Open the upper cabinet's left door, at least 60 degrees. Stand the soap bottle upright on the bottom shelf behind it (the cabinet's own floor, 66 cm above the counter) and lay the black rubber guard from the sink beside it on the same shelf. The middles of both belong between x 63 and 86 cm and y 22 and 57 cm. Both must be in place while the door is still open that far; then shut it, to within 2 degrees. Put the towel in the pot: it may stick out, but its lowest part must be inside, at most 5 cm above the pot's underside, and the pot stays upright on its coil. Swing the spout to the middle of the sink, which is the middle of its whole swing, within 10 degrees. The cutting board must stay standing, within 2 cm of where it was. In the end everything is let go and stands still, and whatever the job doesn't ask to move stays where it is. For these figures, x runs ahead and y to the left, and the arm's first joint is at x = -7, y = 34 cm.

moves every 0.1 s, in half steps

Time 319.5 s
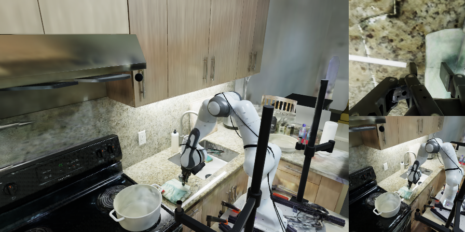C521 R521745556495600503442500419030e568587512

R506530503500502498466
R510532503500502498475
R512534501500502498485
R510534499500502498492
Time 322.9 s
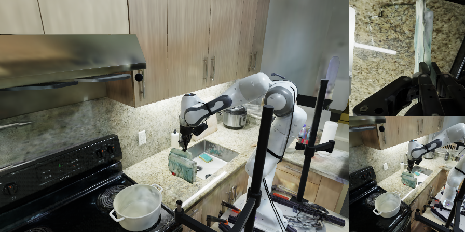C521 R518668535495600504447501415009e615564467

R447358389498500500492
R428378379498500500492
R405412370496498498492
R390438367
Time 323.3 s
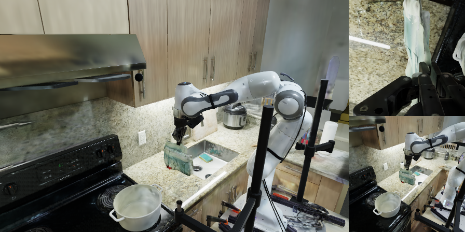C521 R508648518494600506450503414009e619564463

R379464369494498499492
R369482372492500497492
R363494375492500497492
R359498375492500497492
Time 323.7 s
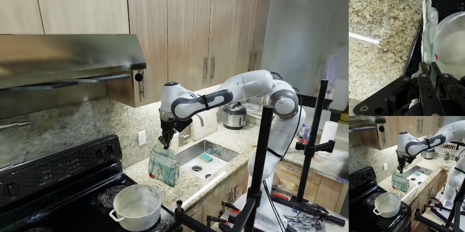C521 R490645499493600506453502412009e611564465

R357496375492498497492
R355494377494498497492
R358504381496498496492
R360516385495500494492
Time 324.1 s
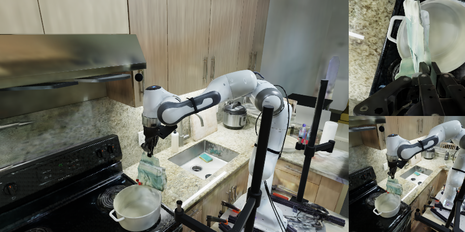C521 R470646481492600504456501410009e596565471

R387556406495500494492
R409590426497502494492
R441622456497504494492
R461638474
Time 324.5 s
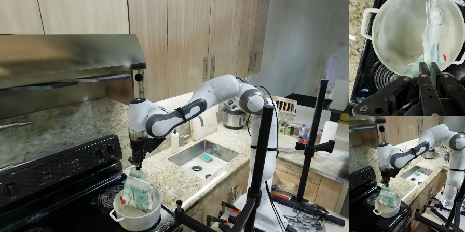C521 R459660472496600503458501409009e581569476

R478642486
R491644493
R502638502
R509632509
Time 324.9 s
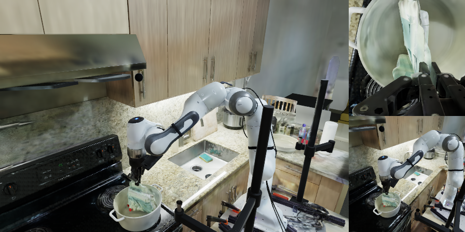C521 R457682472496600502458500409009e572573480

R514626519500504504492
R519628522
R519630524
R517628526502506502492
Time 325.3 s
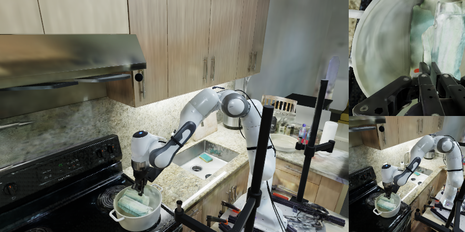C521 R460701476496600502458500409009e566577484

R510588515502506502492
R504548504502506502492
R499514494502506502531
R497494492502504504531
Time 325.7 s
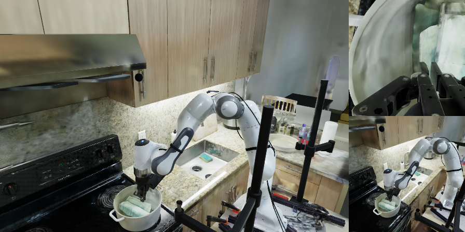C521 R461711479497600501458500409011e562580486

R497490492502504504529
R497490494502504504519
R502492496502504502510
R504492500
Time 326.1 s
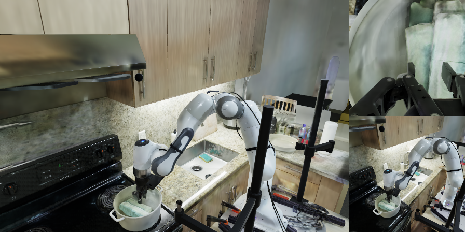C521 R460710477495600502456500410040e562580485

R504494502
R506498503
R506500503
R506502501
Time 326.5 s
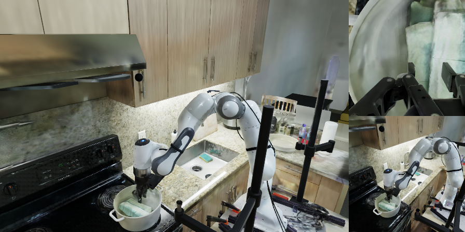C521 R460710478495600503456500410040e562579485

R504502500
hold
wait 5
R493446491
R486394483
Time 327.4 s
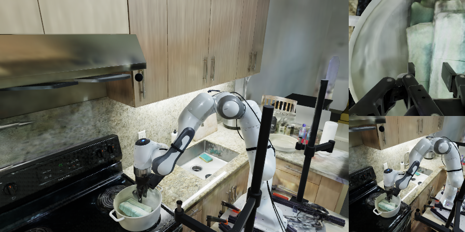C521 R460708478494600503456500410040e564578484

R484344480
R486314479500500500500
R494308501502498504500
R502314522505496508500
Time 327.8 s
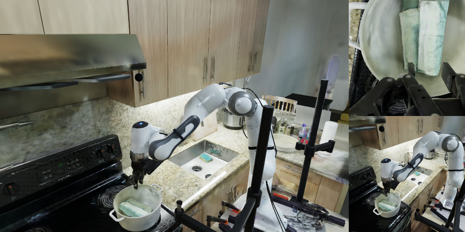C521 R457682476491599506454501411040e574572479

R512330553506494513500
R520342572508494517500
R526350588508494521500
R533358595511494523500
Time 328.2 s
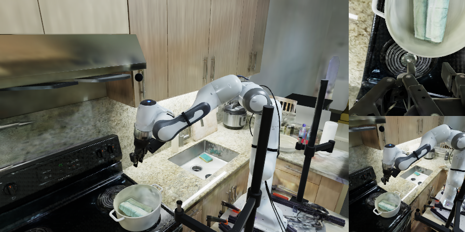C521 R457656487479597511454500411040e588566475

R537360596511494525500
R535360595513494527500
R531360595513494529500
R527360594514494531500
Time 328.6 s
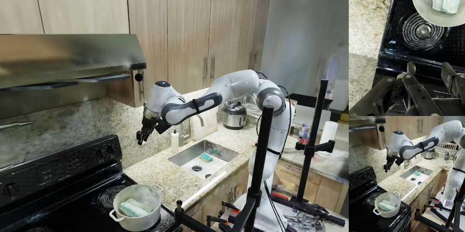C521 R461633503466592519454501411040e602564470

R525362594514492531500
R523362594514492531500
R521362594516492530500
R518360593516494530500
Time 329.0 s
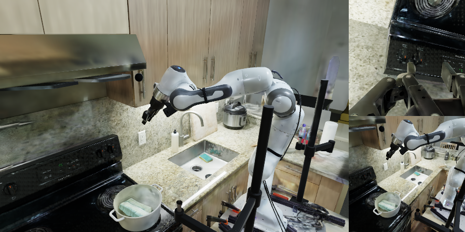C521 R465611517451583526454500411040e612563466

R516358589516494530500
R514354587516494532500
R513346579518494534500
R512340573520494536500
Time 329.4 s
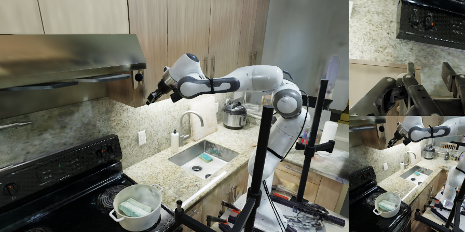C521 R469591529438572531454499411040e618564465

R499350561520496536500
R487360550522498538500
R453426548517498524500
R427488548510496513500
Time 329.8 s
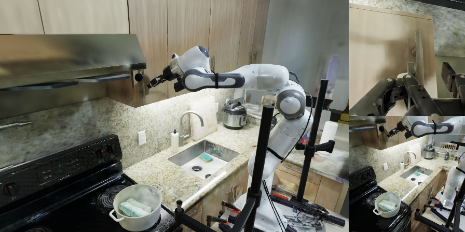C521 R470569537426554539453498412040e621565464

R421524545506496503500
R418532543504496500500
R428526540504496500500
R437516533504496498500
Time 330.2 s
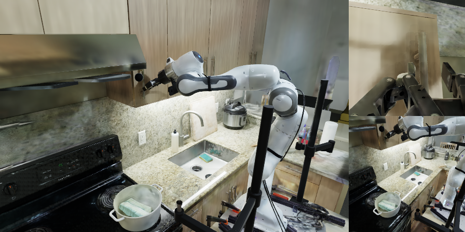C521 R463575541425554538453498412040e616564467

R453504525506496497500
R464498520506496497500
R470494517506496499500
R474494515506496499500
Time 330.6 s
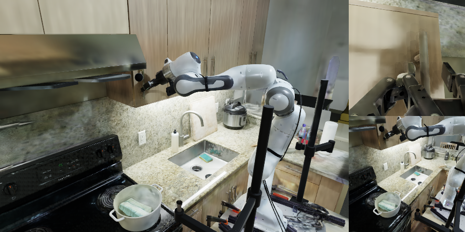C521 R461575542425553538454498411040e613563469

R476496515506496499461
R476498515506496497461
R477498515504498498464
R481500510502498500475
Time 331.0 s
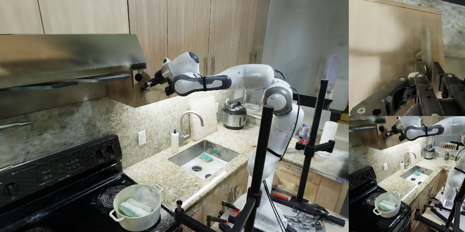C521 R459575543425553539454500411015e612563469

R489500505500498500485
R488500501500498500488
R488500501500498500488
R488500501500498500488
R488500501
R488500501
R488500501
R488500501
R488500501
R488500501
R488500501
R488500501
R488500501
R488500501
R488500501
R488500501
R522500481500490500490
R558500461500482500490
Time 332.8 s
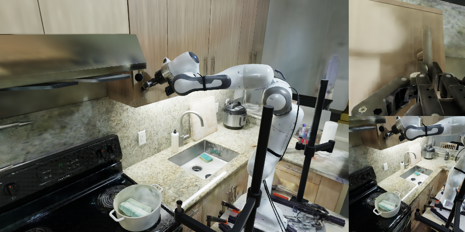C521 R459575543424553538456500410013e612563469

R594500445500476498490
R627500433498472498490
R656500434498472498490
R674500440496472498490
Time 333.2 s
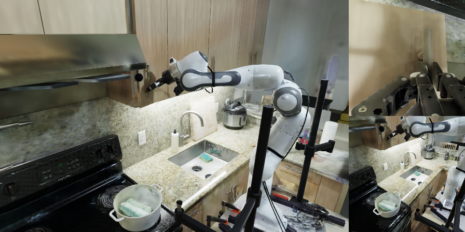C521 R467575538421554529466502406013e621564468

R684500455496472498490
R688500473496474500490
R686500493496476502490
R682500512496478502490
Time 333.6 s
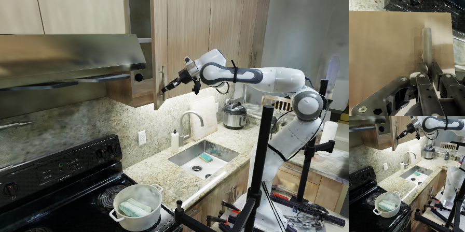C521 R488575532419556517480502402013e641570466

R677500532496482504490
R668500547496486504490
R658500565496488504490
R648500578496490504490
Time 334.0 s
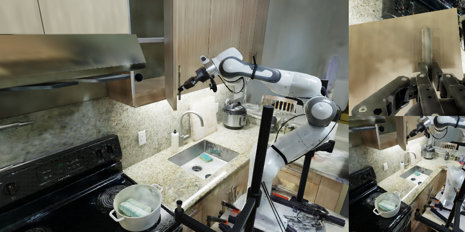C521 R509575535418557508491501400013e656578466

R628500584498492504490
R611502588498492504490
R588502583500494502490
R571502577498494500490
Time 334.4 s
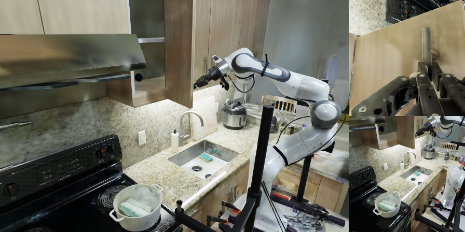C521 R528574546417555503497501400013e664584467

R542502556
R520502536
R506502519
R499502512
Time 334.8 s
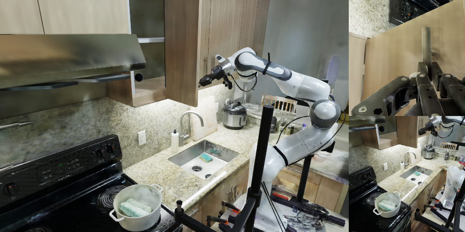C521 R532574550417555502498501400013e664584469

R499502512
R497502510
R497502510
R497502510
R497502510
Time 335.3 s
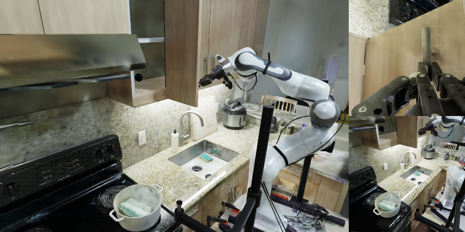C521 R532574550417556502498501400013e664585469

R497502510498500500514
R497502510498500500514
R497502508498500500514
R496510504496500498505
